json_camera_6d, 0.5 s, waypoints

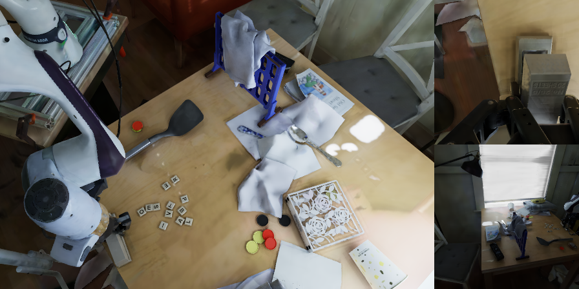R -273 241 783, 0 45 89, 89 -41 20, 37. Camera 820, 0 -45 -89
{"arm": {"position": [-0.273, 0.241, 0.783], "rotation": [-0.457, -0.795, 0.398, 0.889, -0.410, 0.203], "gripper": 0.037}}

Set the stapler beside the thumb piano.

{"arm": {"position": [-0.275, 0.222, 0.752], "rotation": [-0.457, -0.795, 0.399, 0.889, -0.406, 0.211], "gripper": 0.000}}
